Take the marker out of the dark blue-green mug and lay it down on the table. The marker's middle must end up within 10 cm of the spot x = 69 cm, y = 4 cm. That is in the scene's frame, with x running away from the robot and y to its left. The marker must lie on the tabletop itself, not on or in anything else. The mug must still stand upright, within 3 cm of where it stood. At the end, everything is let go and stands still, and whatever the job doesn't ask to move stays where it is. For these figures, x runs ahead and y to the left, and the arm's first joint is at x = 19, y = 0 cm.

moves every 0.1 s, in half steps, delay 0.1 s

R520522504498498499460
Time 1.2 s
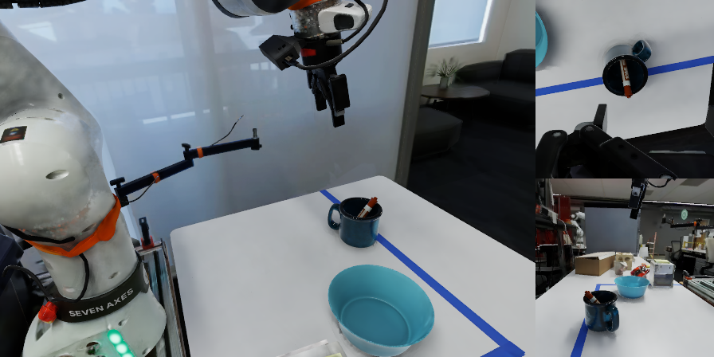C527 R530548405518597515479489597089e422451335

R539546511496496499460
R539544511497496497460
R552556513495494496460
R563562515495494496466
R573566516496492494476
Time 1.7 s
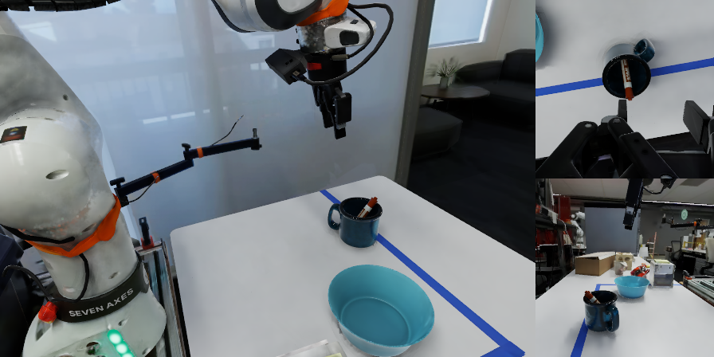C527 R534555406518597514478490597051e428450338

R563552513495494496485
R565558513495494496495
R566560516495492496500
R572568518496492494500
R561554514496494494500
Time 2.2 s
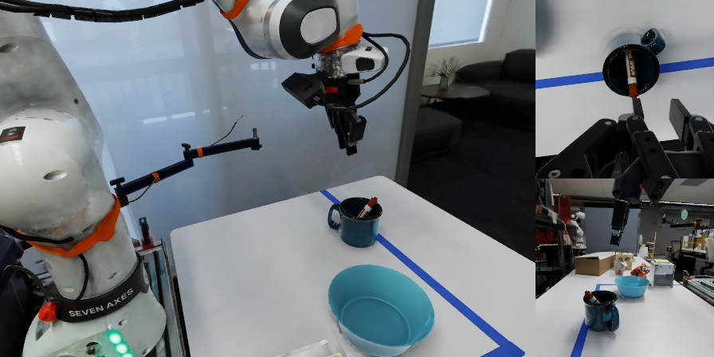C527 R542567408519598512474493596031e441451344

R558562515496494494500
R558566515496494494500
R558572515496494494500
R552560513497496497500
R545558511
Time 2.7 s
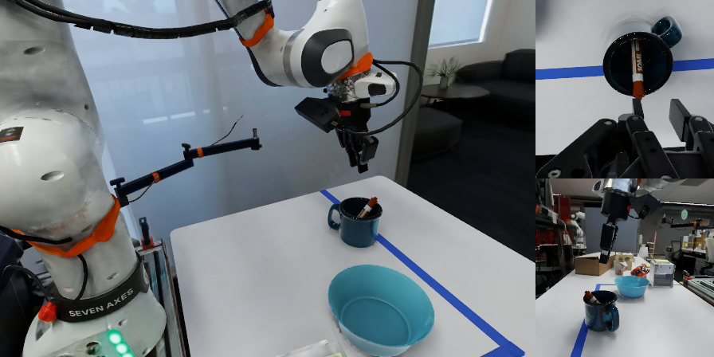C527 R549580410520597510470497595031e453454349

R539548509499498496500
R536542506
R530536504497498495500
R527530503
R526524504
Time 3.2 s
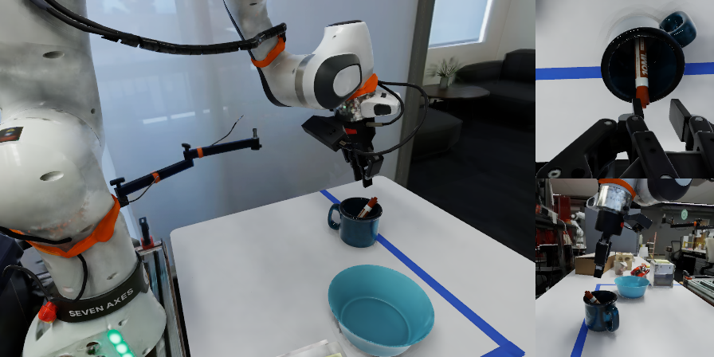C527 R553589411520598509467498595031e462458352

R523520506
R521518505
R521516505499500496500
R521516505
R519512506
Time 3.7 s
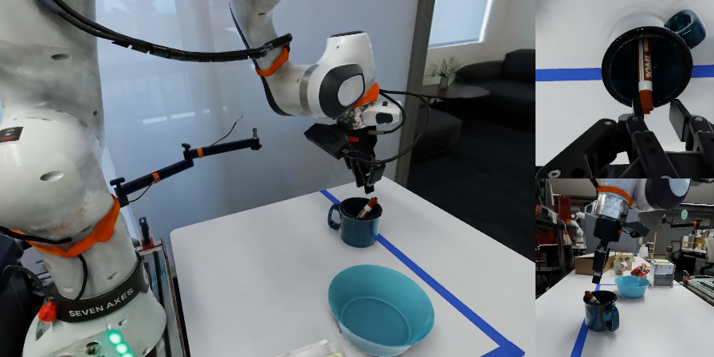C527 R554593411520598508467499594031e465460353

R517506506
R515502507
R515498505
R515498505
R513498504
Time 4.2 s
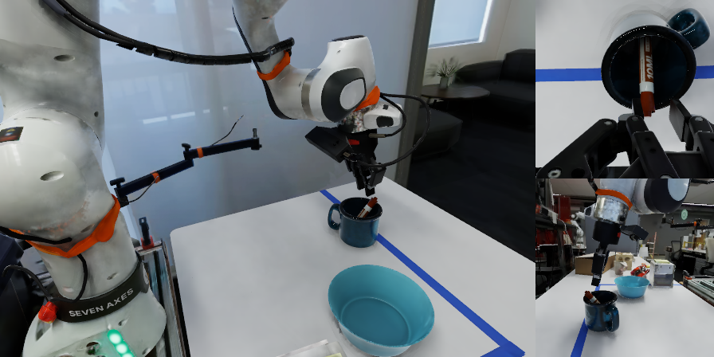C527 R555595411521598508467499594031e467460354

R511498504
R507500504
R504500501
hold
hold
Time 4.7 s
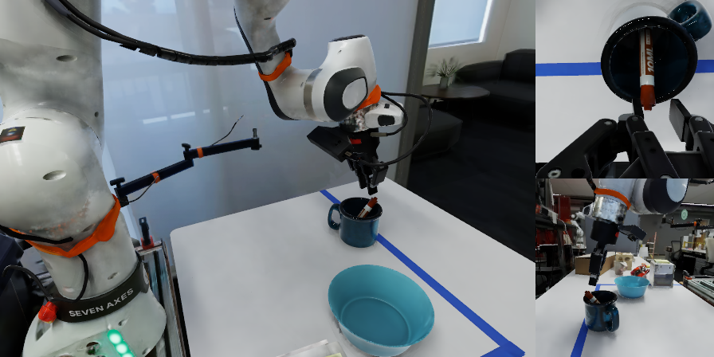C527 R557594412522597508467500594031e467461354

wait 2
R494520498500502500500
R491540495498504499500
R489562494
R487570496
R487568496
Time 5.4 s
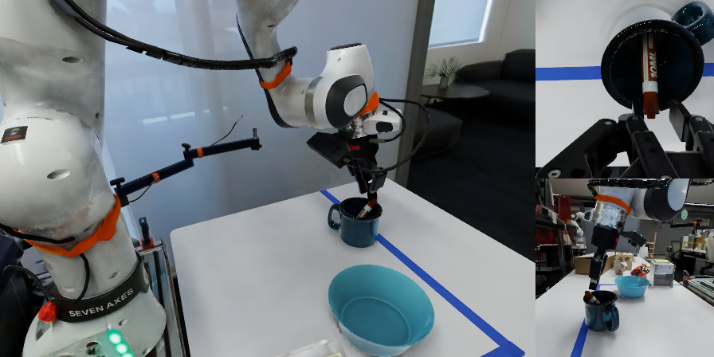C527 R556599411523597507468501595031e470463356

R489548496
R493536496
R495528496
R496524499
R498522499
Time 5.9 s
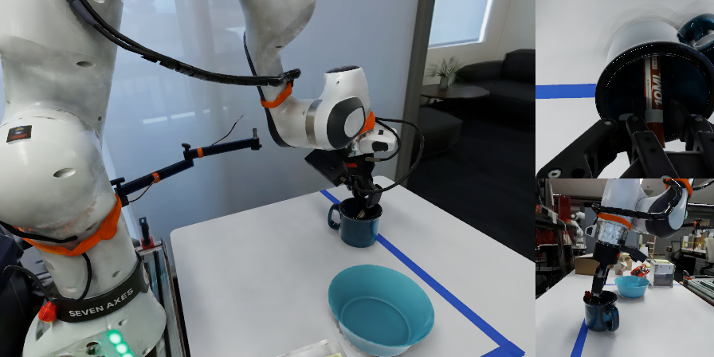C527 R555609411523597507469501595031e474466359

R498516499
R500516500
R500516500
R502518501
R502516501
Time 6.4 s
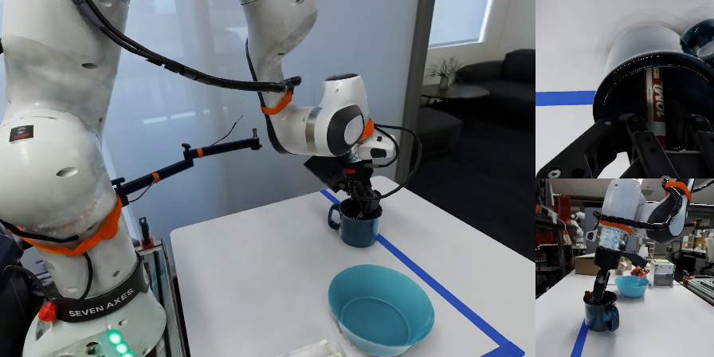C527 R555612411523597507469501595031e476468360

R502512501
R502506501
R502502501501502498494
R502500501501502498494
hold
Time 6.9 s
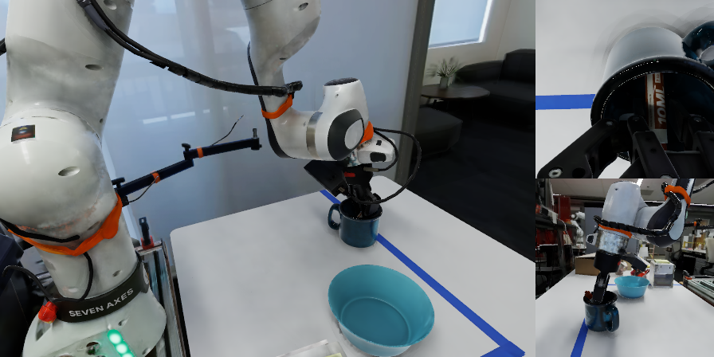C527 R555614411523597507469501595027e477469361

hold
hold
hold
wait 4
R498500499500500500475
R498500499500500500475
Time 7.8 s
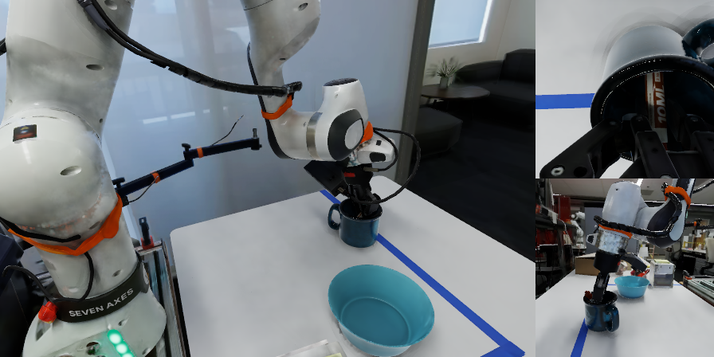C527 R555614411523597507469501595023e477469362

R498500499500500500478
R498500499500500500483
R498500499500500500483
R498500499500500500483
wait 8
R500474500
R503450499
R507408498
R508374494
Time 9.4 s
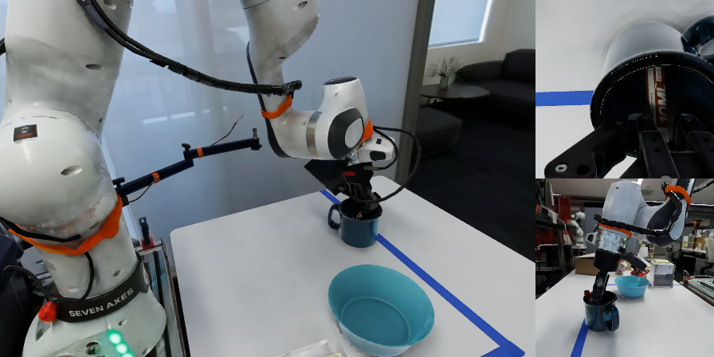C527 R556612411524597507470501595017e475468361

R512352483
R513342473
R507384473498498506490
R496428480498496506490
R489470488497496508490
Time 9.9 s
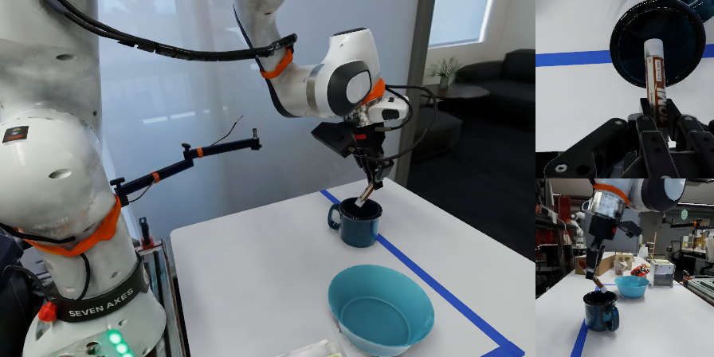C527 R560589410526596507471501596017e466460354

R485494493497496508490
R485500495499498508490
R489498496500498506490
R493494496
R497492497
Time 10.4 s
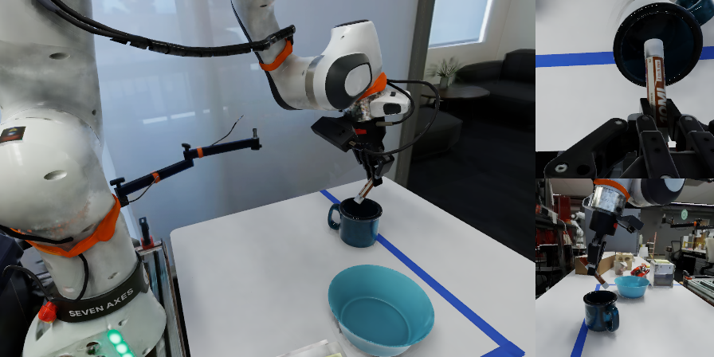C527 R559588409524597507470500595017e464459353

R499492497
R500492500
R500494500
hold
hold
